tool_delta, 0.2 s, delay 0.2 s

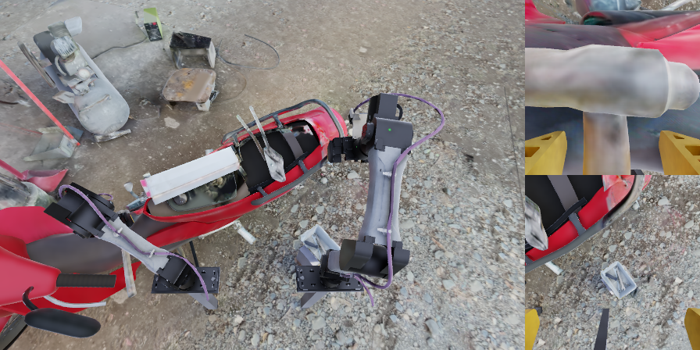R 253 633 467, -1 88 47, 100 -1 4, 93. L -561 1044 418, 1 90 44, 89 -21 41, 57. Camera 1544, 0 85 53, 100 0 0

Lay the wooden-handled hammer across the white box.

L502498500501501501499
